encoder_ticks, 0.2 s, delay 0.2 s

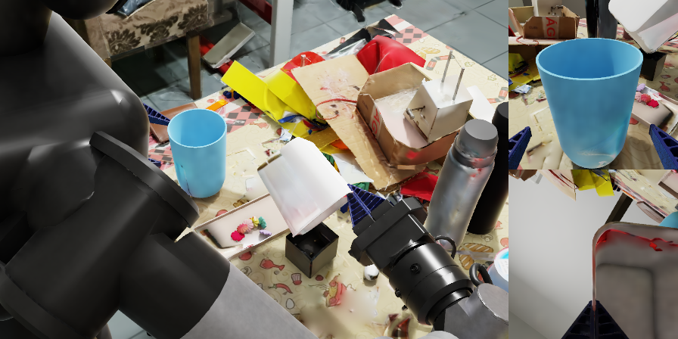R joints -35 -45 34 -55 -153 74 -61, 415 -112 163, 24 97 -8, -80 16 -58, 3. L joints 25 63 -25 -105 9 -39 68, 269 217 103, 70 -70 -14, -71 -71 0, 103. Camera -103 -550 875, 42 56 -71, 80 -60 0
1651,1538,2440,1422,302,2885,1357,3,2335,2764,1768,859,2152,1602,2819,103

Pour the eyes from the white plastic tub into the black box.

1669,1361,2449,1123,358,2692,1506,0,2335,2765,1768,859,2152,1603,2819,103
